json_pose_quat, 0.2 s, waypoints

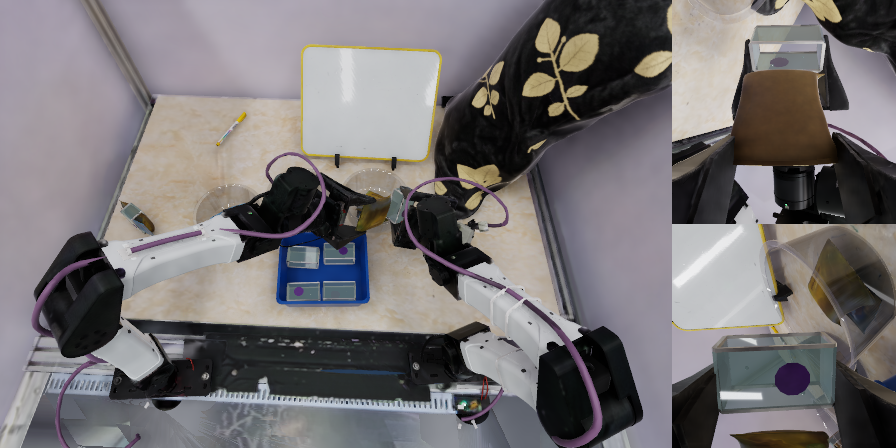R 318 -212 139, 84 0 -54, -53 23 -82, 75. L 265 -116 198, 46 -73 -51, 49 -27 83, 68. Camera -123 -47 864, 49 -2 -87, -5 -100 0
{"right": {"position": [0.318, -0.212, 0.139], "rotation": [0.374, -0.544, 0.690, -0.297], "gripper": 0.075}, "left": {"position": [0.265, -0.116, 0.198], "rotation": [0.491, 0.794, 0.352, 0.071], "gripper": 0.068}}

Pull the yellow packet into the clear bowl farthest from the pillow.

{"right": {"position": [0.319, -0.209, 0.143], "rotation": [0.382, -0.545, 0.687, -0.291], "gripper": 0.035}, "left": {"position": [0.263, -0.108, 0.205], "rotation": [0.491, 0.794, 0.350, 0.073], "gripper": 0.065}}
